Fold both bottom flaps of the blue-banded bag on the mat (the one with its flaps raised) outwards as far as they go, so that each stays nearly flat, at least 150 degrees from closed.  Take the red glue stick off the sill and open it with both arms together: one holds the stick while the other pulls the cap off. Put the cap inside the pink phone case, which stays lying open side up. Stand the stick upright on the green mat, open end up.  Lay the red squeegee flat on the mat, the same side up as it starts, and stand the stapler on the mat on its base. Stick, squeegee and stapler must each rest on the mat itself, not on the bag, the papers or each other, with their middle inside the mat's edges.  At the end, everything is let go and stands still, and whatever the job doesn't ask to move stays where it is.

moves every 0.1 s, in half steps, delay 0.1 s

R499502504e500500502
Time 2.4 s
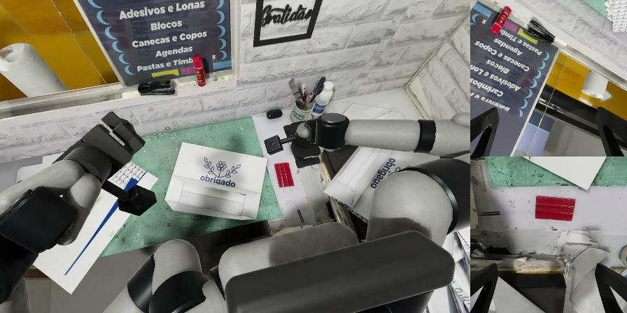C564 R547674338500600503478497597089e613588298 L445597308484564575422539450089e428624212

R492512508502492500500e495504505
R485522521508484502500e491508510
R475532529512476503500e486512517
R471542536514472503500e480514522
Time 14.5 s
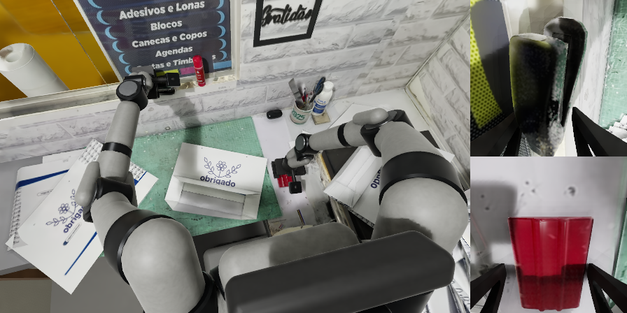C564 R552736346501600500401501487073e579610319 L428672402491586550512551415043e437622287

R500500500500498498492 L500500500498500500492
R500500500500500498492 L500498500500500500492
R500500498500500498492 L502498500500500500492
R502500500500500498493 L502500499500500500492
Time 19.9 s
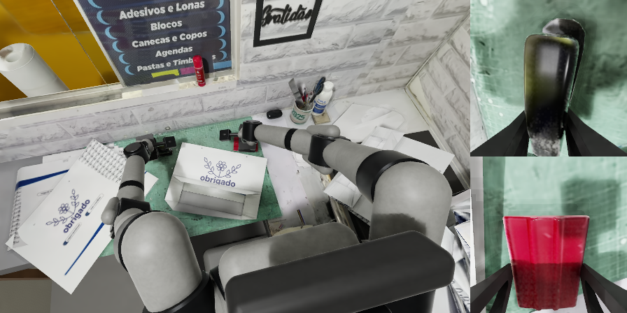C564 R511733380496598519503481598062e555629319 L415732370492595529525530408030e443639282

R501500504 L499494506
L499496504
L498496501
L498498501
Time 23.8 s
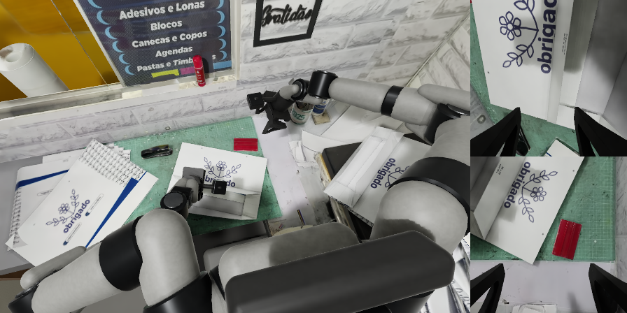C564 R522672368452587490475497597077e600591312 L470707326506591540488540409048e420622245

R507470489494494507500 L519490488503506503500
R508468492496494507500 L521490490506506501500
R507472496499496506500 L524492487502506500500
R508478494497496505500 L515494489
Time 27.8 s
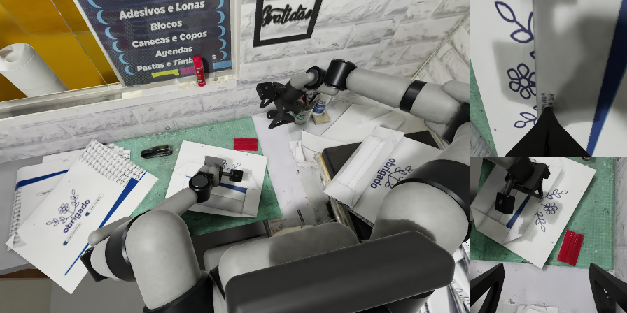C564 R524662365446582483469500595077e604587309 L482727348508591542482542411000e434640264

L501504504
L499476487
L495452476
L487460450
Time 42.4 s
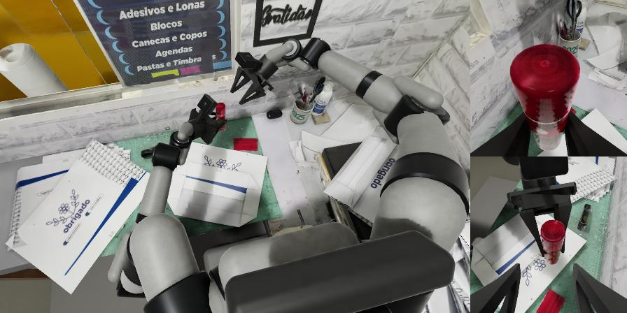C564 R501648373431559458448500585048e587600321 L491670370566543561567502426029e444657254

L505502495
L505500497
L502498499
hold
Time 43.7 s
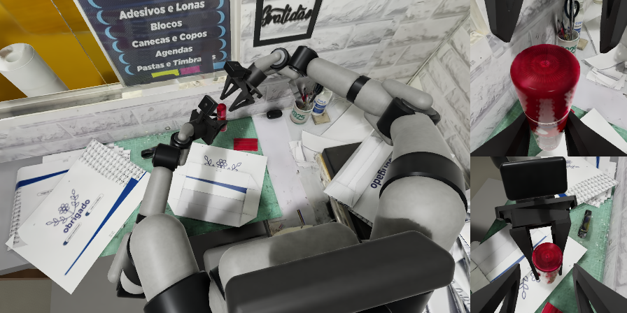C564 R492651369430558458448499585048e585602322 L492670370567543561567502426029e444657253

R489516493
R488518491
R487516493
R489512493
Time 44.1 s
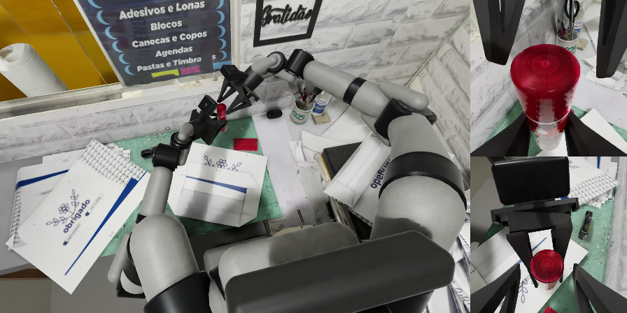C564 R490653368430558458448499585048e584603322 L492670370567543561567502426029e444657253

R489512493
R489514493
R489514493
R493512496
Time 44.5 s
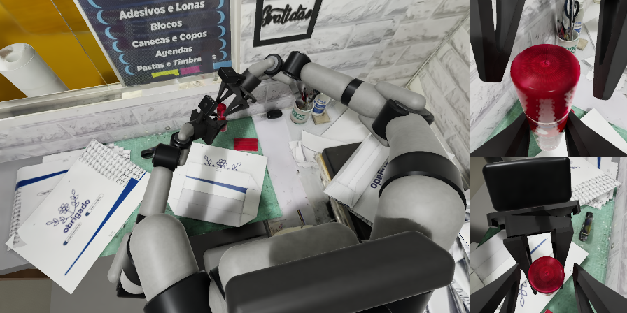C564 R489654367430558458448499585048e583604322 L492670370567543561567502426029e444657253

R497508497
R500506500
R500506500
R500506500
R500506500
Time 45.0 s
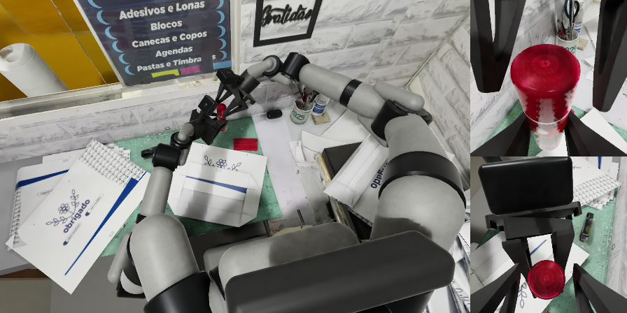C564 R488655366430558458448499585048e583604322 L492670370567543561567502426029e444657253

R500504500
hold
hold
hold
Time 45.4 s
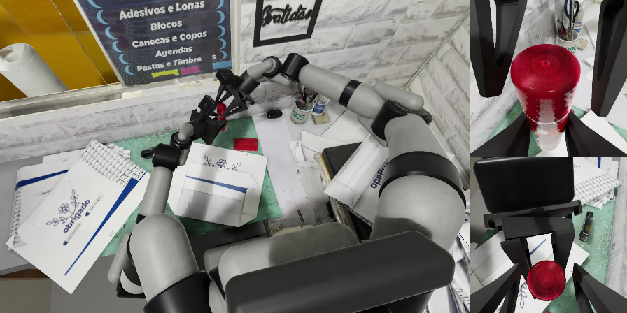C564 R488656366430558458448499585048e583604322 L492670370567543561567502426029e444657253

hold
R500500500500500500467
R500500500500500500467
R500500500500500500481
R500500500500500500487
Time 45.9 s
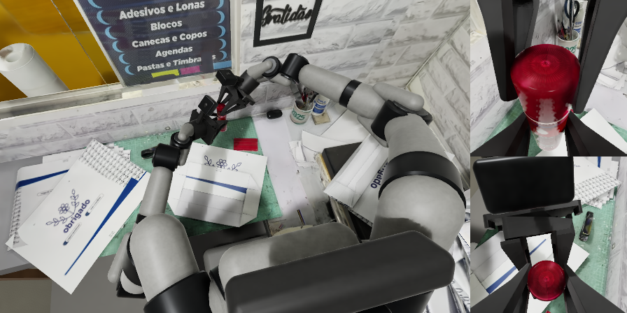C564 R488656366430558458448499585028e583604322 L492670370567543561567502426029e444657253

R500500500500500500488
R500500500500500500488
R502482500
R503464503
R507444506
R510428509 L498504501
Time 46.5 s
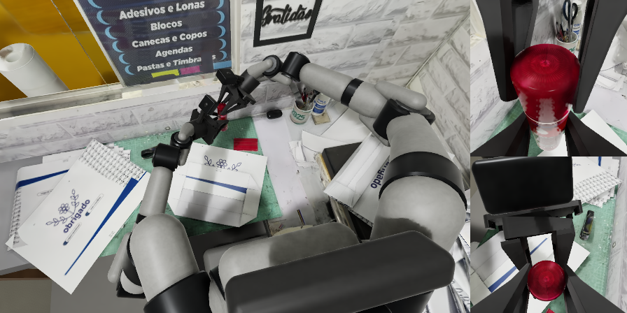C564 R489654366431560459448500586029e584601322 L493668370568541561566502425029e444657254

R521410509 L496508501
R527398508501496504490 L490522500495498503490
R544388498501490504490 L482538498491494504490
R564402488504488501490 L482528500493494504490
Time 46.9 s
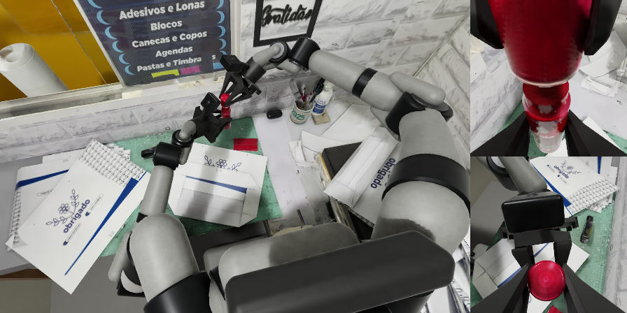C564 R494637366432559457446499584029e588594320 L493671369568543559566500425029e444657254

R575422477500488500490 L500490502
R578422475498486500490 L503484505
R576416475500486500490 L499492504
R571410476502486500490 L500496502
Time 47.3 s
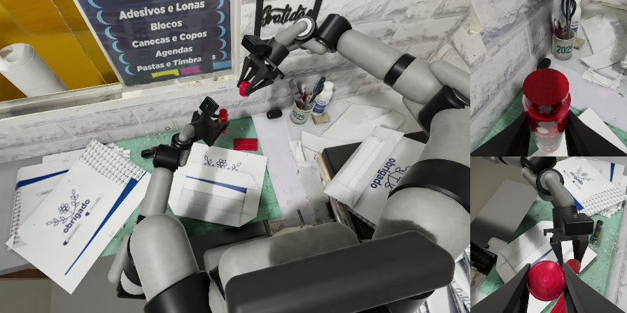C564 R506625361436559451440501580029e595586315 L493671369568543559566500425029e444657253

R544442486502492500490
R517476496
R501494494
R499496494
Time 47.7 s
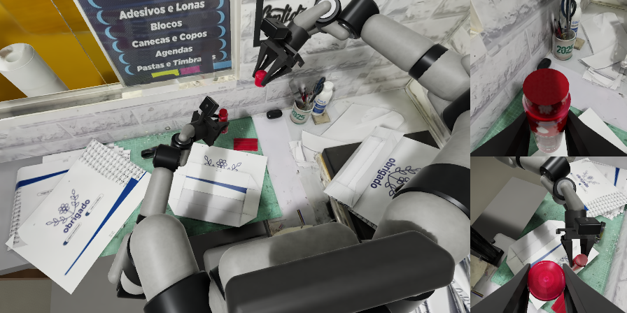C564 R514615359438560450437499578029e600581311 L493671369568543560566500425029e444657253

R499496496
R499496496
hold
hold
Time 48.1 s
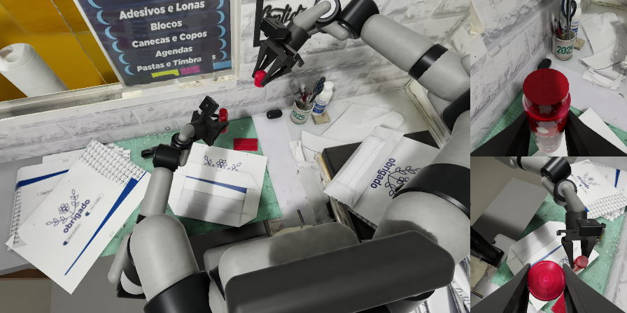C564 R514615359438560449436499577029e600581311 L493671369568543560566500425029e444657253

hold
hold
R499512498500498498490e497504503
R496548491501492494490e492512508
R492596480502486490490e484524515
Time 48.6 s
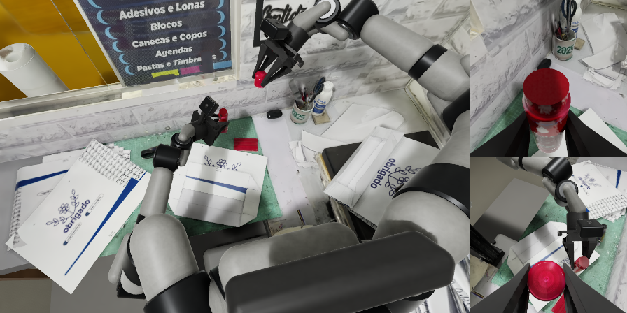C564 R514617358439560448434499575029e599583312 L493671369568543560566500425029e444657253

R490648463502478484490e478540522
R493680443503470480490e472550524
R495696415505460481490e465556525
R507706384504448482490e462562522
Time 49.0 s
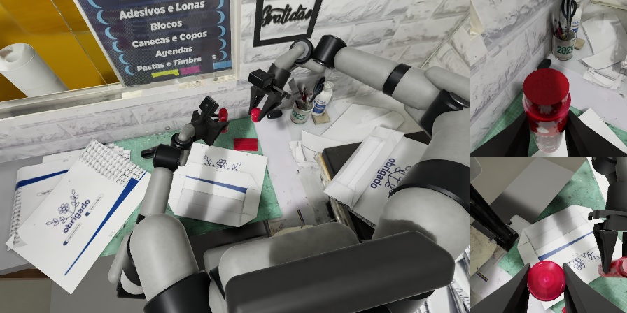C564 R514652346462569438419508558029e594591316 L493671369568543560566500425029e444657253

R523704358503438486490e459568519
R541694335498430489490e455570516
R561672319494422492490e452572511
R580646317490414498490e452570505
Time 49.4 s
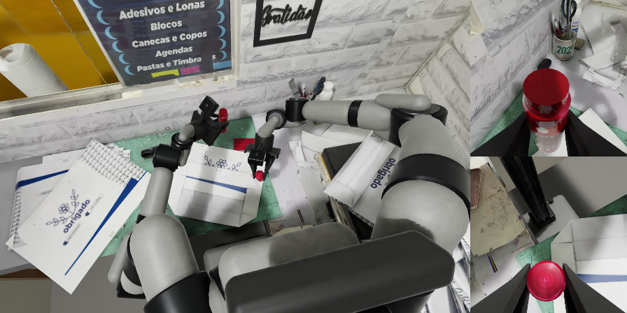C564 R524693312505570428402518511029e585604319 L493671369568543560566500425029e444657253

R597616323485412503490e451566501
R611590341480414506490e453560497
R619566368478418507490e456554494
R616546400476424507490e461548491
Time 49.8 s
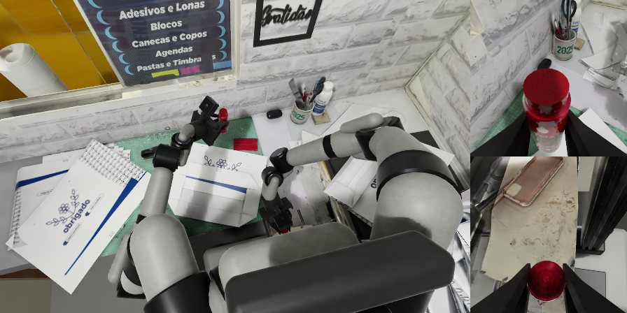C564 R545711282544562435412514454029e577615319 L493671369568543560566500425029e444657253

R603530428478434505490e465540492
R583522452481446504490e471532491
R562514471485460503490e477524493
R534508487491478502490e486514497
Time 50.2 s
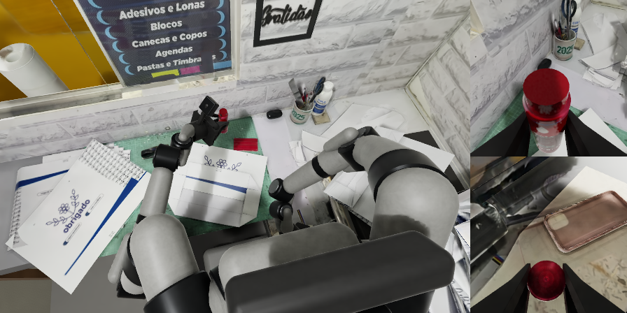C564 R566717268569554452442502419029e571623317 L493671369568543560566500425029e444657253

R511504496498492501490e494504499
hold
hold
hold
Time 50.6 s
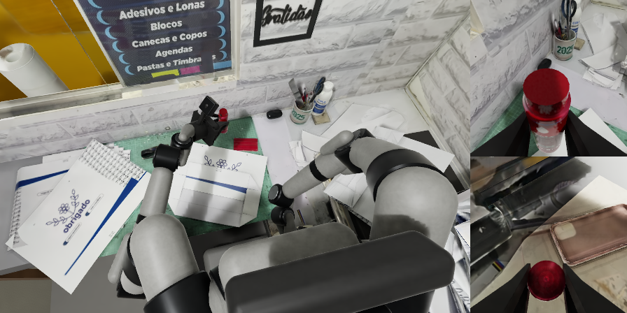C564 R569717267572553455447500415029e570624317 L493671369568543560566500425029e444657253

hold
hold
hold
R504506484 L490524516500492498490
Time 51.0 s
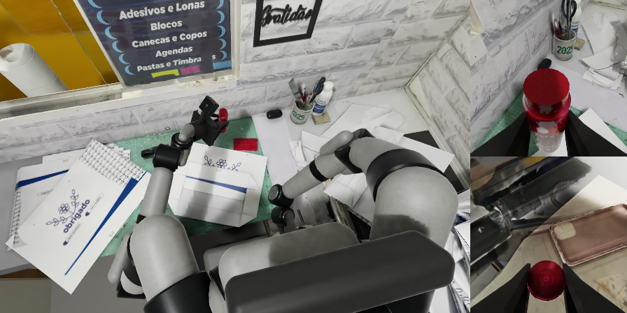C564 R569717267572553455447500415029e570625317 L493671369568543560566500425029e445658254

R510510467 L479550530500486498490
R513508452 L473566537498482500490
R508504465e530522485 L489544520498490500490
R509506469e535524482 L493540521500490498490
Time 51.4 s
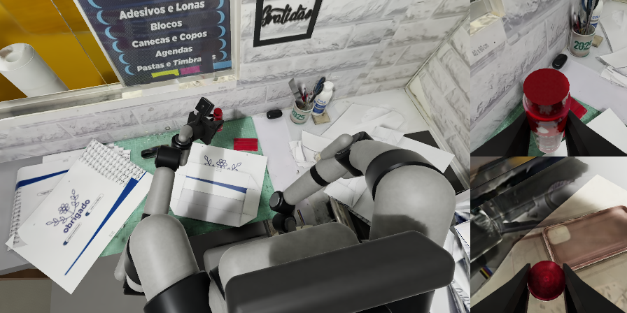C564 R571719260572553455447500415028e572627315 L487680375561544566573501432029e448659255

R512508468 L487550530500486498490
R514508456 L482568535499482498490
R509506471 L493546523499488498490
R513506470 L495544521500488498490
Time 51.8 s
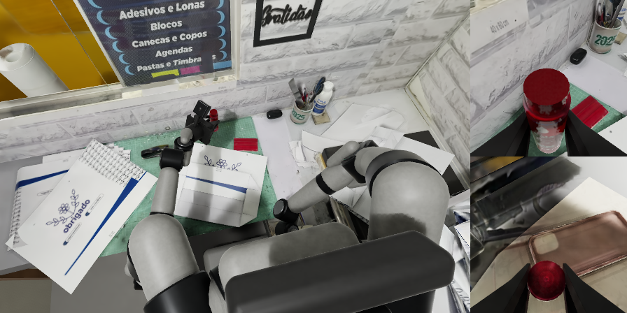C564 R572721254572554455447500415028e576631312 L483689381554543572580501440029e453661258

R515508464e525520479 L487554528500484498490
R517508453e528526476 L482570531499482498490
R512504468 L493542519499490498490
R508506473 L491538521500488498490
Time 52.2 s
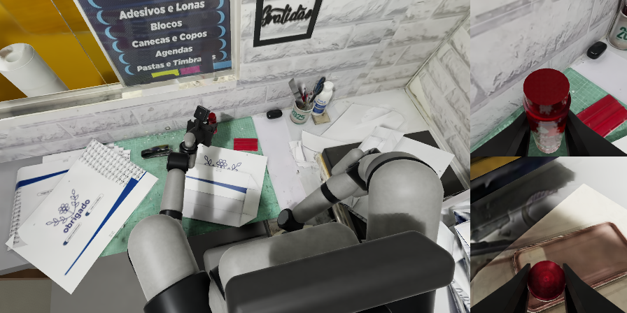C564 R575723247572553455447499415028e579634309 L480700385547543577585500448029e458663261

R510510467 L487548528502484500490
R512508460 L489560522498484500490
R510508465 L496554516499488498490
R509514478e515520481 L496542518502488499490
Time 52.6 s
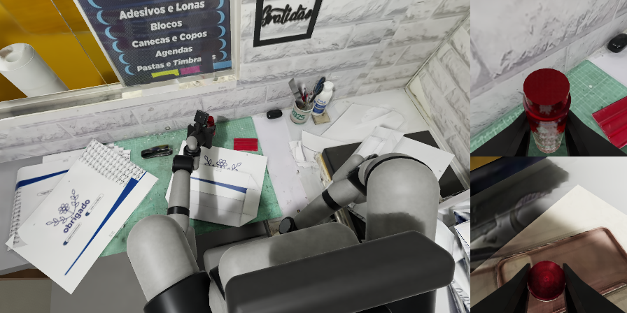C564 R576725241572554456448500415028e580637306 L477711390538543582591500458029e463663265

R506514483e513518480 L496534518502490499490
R505510487 L502530511500494498490
R505510495 L503524507
R502512500 L503518505
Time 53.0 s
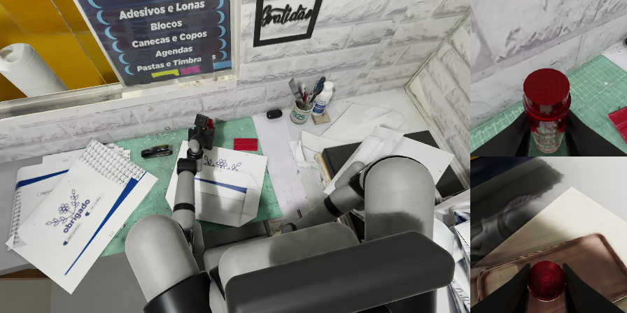C564 R578727238572553455447500415028e582640304 L476718392534543584593500462029e467663269

R500510500 L503518503
R498508500 L504516501
R494506499 L506512501
R494506499 L505510503
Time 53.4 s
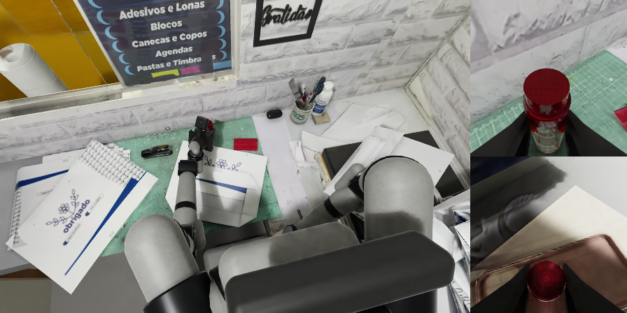C564 R579729238573553456448501415028e581641303 L476721392534543584593500463029e467662272

R495506497 L505510503
R497508497 L506510501
R494506499 L506508501
R494502501 L506504501
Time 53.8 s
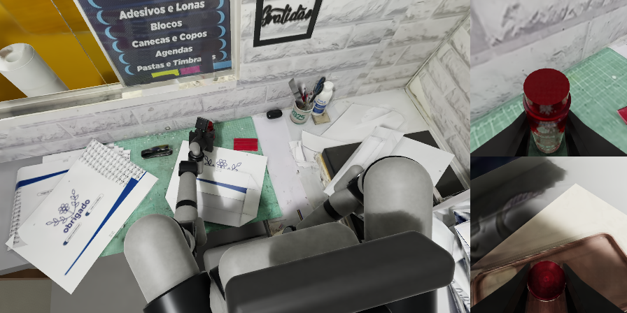C564 R579730238573553456448501415028e581642303 L475723392533543584593500463029e468661273

R494500499 L506500501
R494500499 L506500501
R494500499 L506500499
R494500499 L504500499
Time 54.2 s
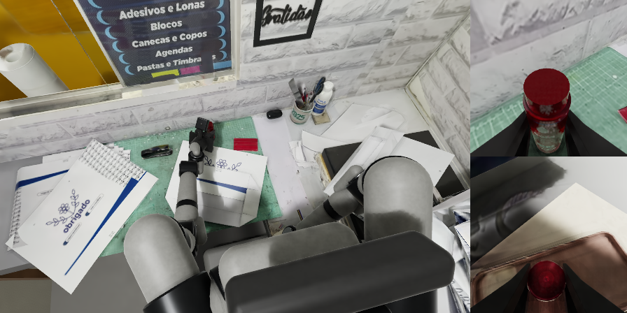C564 R579730238573553456448501415028e581642302 L476723392534542584593500463029e468661274

L502502499
L503504497
L502504499
hold
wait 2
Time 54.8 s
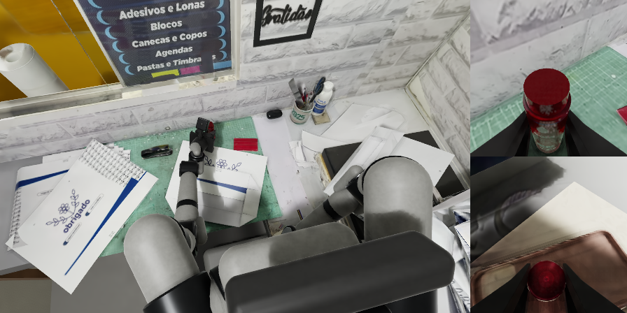C564 R578730238572553456447501415028e581642302 L476724392534542584593500463029e468661274

hold
R500500500500500500522 L500498500500498500530
R500500500500500500522 L500498500500498500530
R502500500500500500517 L500500500500498500522
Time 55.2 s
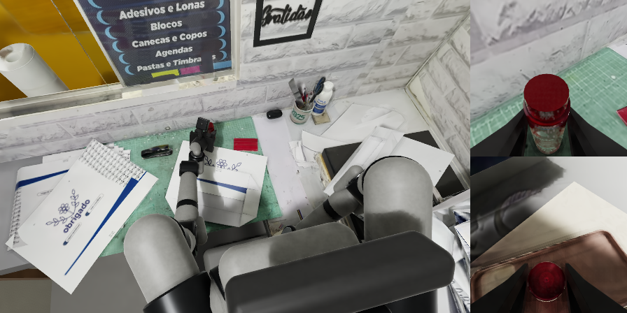C564 R578730238572553456447501415047e581642302 L476722393534542584593500463053e468661274

L500504498500500500505
hold
L500504498
hold
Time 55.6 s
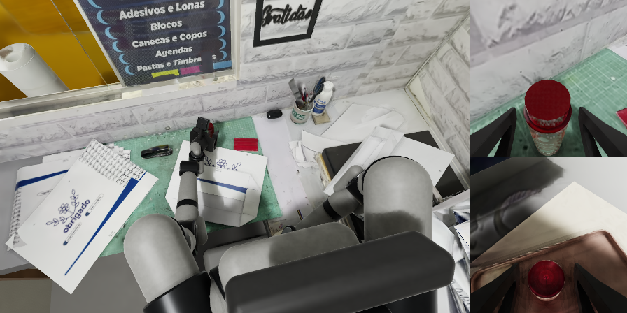C564 R578730238572553456447500415049e581642303 L476723393534542584593500463057e468661273

R492492506 L490490479
R483482510 L483480459
R480476516 L475474447
R480476522 L477482441
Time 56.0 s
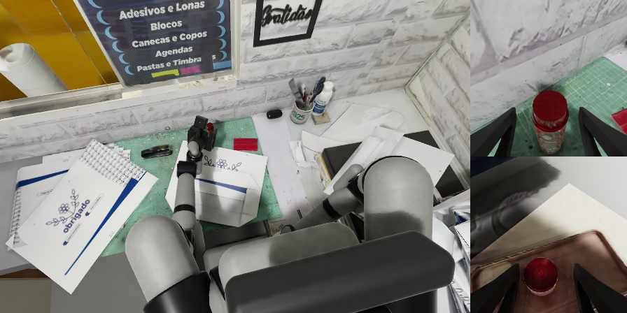C564 R576728238571553454447499415049e581641303 L474717390534540585593501463057e466663267

R483476529 L486466456
R486478532 L494454474
R491484531 L497458485
R493486529 L499466487
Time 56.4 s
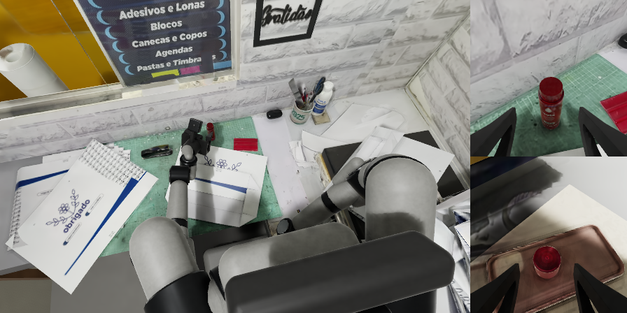C564 R573724242571553454447499415049e580638306 L471709383533541585593501463057e462666256

R494486527 L499476485
R494488527 L501480488
R497490522 L500484492
R498492518e487486513 L499488494
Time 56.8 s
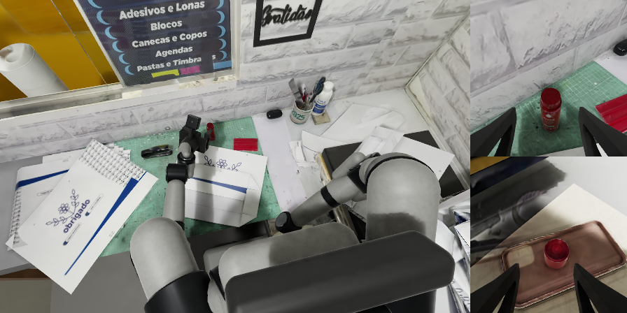C564 R571721246571553455447500415049e580635308 L471702382533541585593501463057e460666254

R498494516e485488513 L499492494
R499494512 L499492494
R502494509 L497492493
R503494507 L497492493
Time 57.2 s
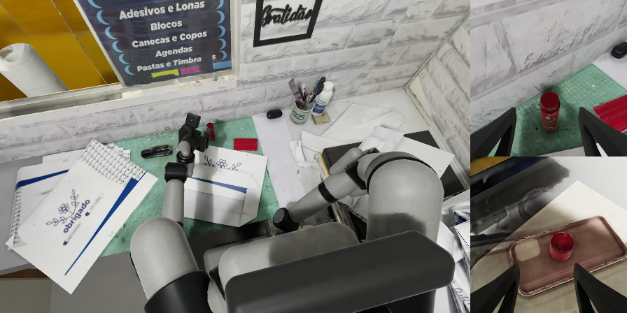C564 R570721249571554456447500415049e578634310 L471700381534541585593501463057e459666253

R502494509 L497492493
R501494506 L499496496
R501496504 L499502496
R503498503 L499504496
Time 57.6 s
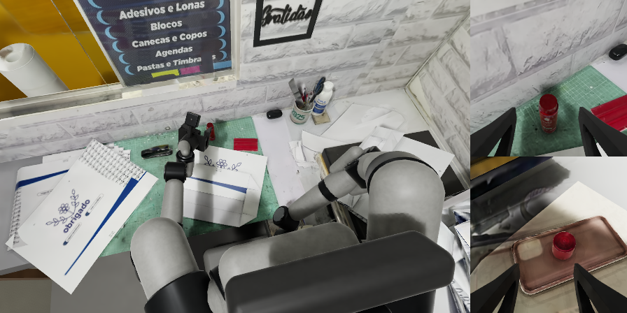C564 R570720250571554455447500415049e578633310 L471698381534541585593501462057e459666252

R504498501 L499504496
R503498503 L499504496
L499504496
hold
hold
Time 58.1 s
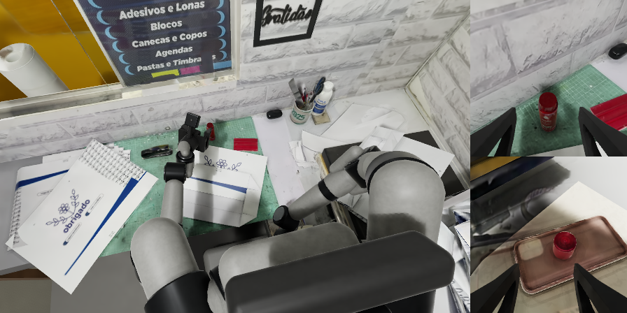C564 R570720250572554455447500415049e578633311 L471699380534541585593501463057e459666252

hold
hold
hold
hold
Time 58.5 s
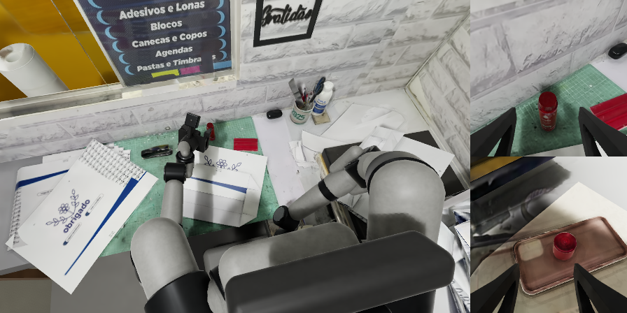C564 R570720250572553455447500415049e578633311 L471699380534541585593501463057e459666252

hold
hold
hold
hold
